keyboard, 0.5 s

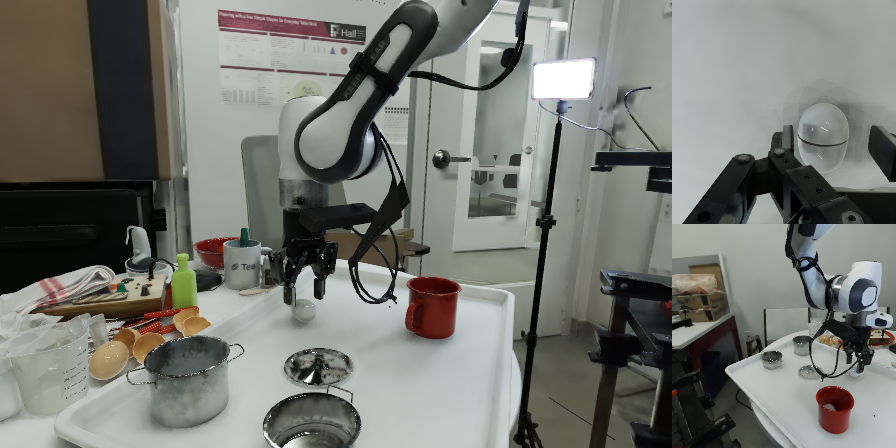R -53 274 686, 0 100 -3, -76 -1 -65, 59. Camera 323, 0 20 98, 100 -1 0

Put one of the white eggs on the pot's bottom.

> f12 x1
